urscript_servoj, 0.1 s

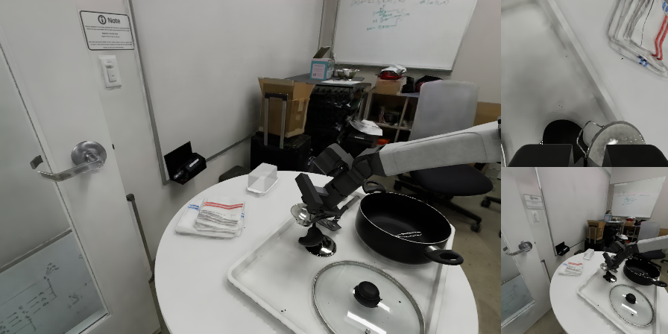R joints 4 158 129 -30 -12 -58, 616 40 106, 49 24 -84, 82 -46 35, 3. Camera 346 590 579, 62 -64 -46, -71 -70 1
servoj([0.0684, 2.7605, 2.2528, -0.5176, -0.2060, -1.0175])
rq_move(243)

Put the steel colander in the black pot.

servoj([-0.0053, 2.5048, 1.9744, -0.4349, -0.2271, -1.0487])
rq_move(255)
